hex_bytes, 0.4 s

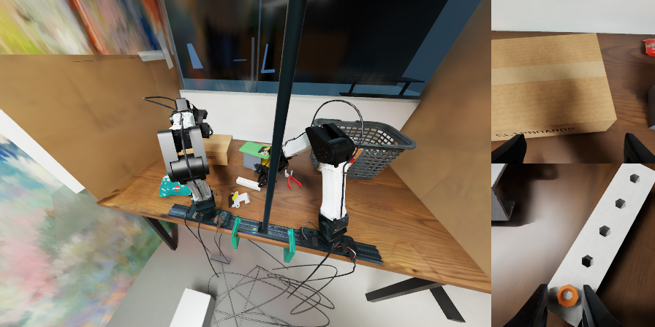R 80 581 537, -62 78 -9, -13 1 99, 25. L -217 344 691, 17 58 80, 98 0 -21, 69. Camera 621, 0 63 78, 100 0 0

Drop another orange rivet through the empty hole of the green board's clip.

7E47F881C82C7EC802C768008008008008008005D9
